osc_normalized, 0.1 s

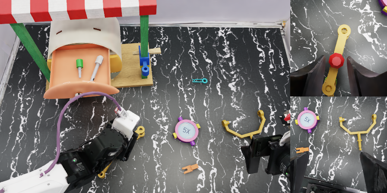R 175 -278 236, 80 17 -57, 21 -98 0, 89. L 231 73 76, 69 -43 -58, -53 -85 0, 37. Camera -7 10 853, 44 1 -90, 3 -100 0

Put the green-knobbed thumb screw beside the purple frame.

[0.000, 0.000, 0.000, 0.000, 0.000, 0.000, -1.00, 0.000, 0.003, 0.052, 0.000, 0.000, 0.000, 0.17]
